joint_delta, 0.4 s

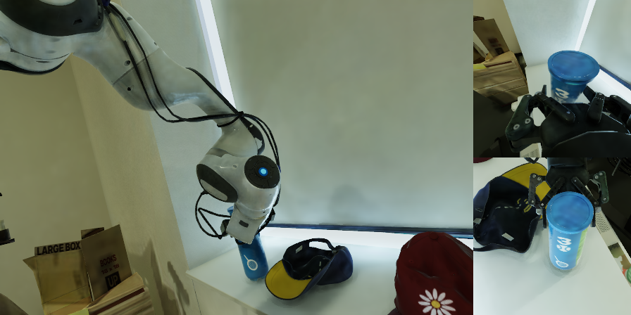R joints -16 25 9 -121 95 135 38, 654 49 144, 55 68 -49, 78 -63 0, 88. Camera 45 -457 344, 79 61 2, 59 -76 -25

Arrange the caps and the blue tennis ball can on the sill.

R507507503509507515506499
